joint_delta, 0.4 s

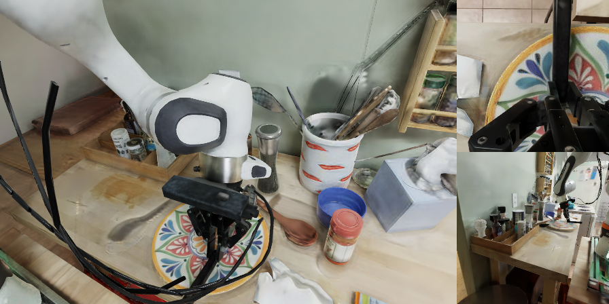R joints -24 12 -18 -137 -15 134 -34, 280 -327 48, -38 -3 -92, -5 100 -1, 17. Camera 35 -540 528, 68 44 -58, 49 -87 -8

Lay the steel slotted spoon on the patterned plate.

R489518509506520526476483
